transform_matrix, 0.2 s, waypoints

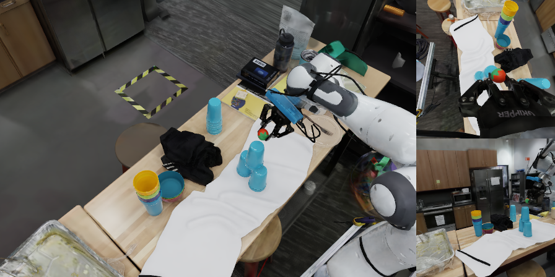R 486 -96 296, 15 55 -82, 99 -7 14, 37. Camera 79 520 1262, 44 -38 -81, -66 -75 0
matrix: -0.018 0.988 0.153 0.486 0.830 -0.071 0.553 -0.096 0.557 0.137 -0.819 0.296; gripper: 0.037

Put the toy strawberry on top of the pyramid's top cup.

matrix: -0.016 0.988 0.157 0.483 0.830 -0.075 0.553 -0.097 0.558 0.139 -0.818 0.297; gripper: 0.000
